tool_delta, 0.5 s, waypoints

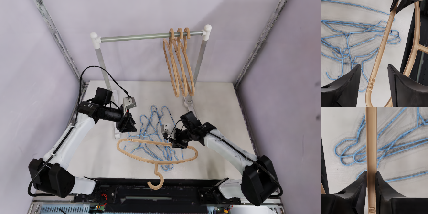R 78 826 337, -66 75 4, 7 1 100, 12. L -115 707 383, 84 54 9, 26 -26 -93, 41. Camera 958, 1 82 57, 100 -1 0

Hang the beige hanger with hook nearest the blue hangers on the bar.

R506491494504503498488 L443508482494470531501
